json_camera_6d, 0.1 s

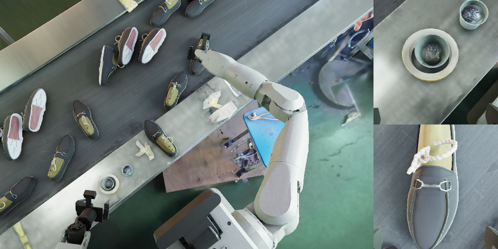R 74 -357 1472, 2 -21 98, 98 20 3, 87. L -381 330 1222, 7 -31 95, 99 12 -4, 89. Camera 1404, 0 -30 -95
{"right": {"position": [0.074, -0.357, 1.472], "rotation": [0.205, -0.956, -0.209, 0.979, 0.204, 0.026], "gripper": 0.087}, "left": {"position": [-0.381, 0.330, 1.222], "rotation": [0.098, -0.942, -0.320, 0.992, 0.117, -0.040], "gripper": 0.089}}

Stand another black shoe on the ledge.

{"right": {"position": [0.076, -0.365, 1.471], "rotation": [0.219, -0.952, -0.214, 0.975, 0.218, 0.030], "gripper": 0.088}, "left": {"position": [-0.381, 0.330, 1.222], "rotation": [0.098, -0.942, -0.320, 0.992, 0.117, -0.039], "gripper": 0.090}}
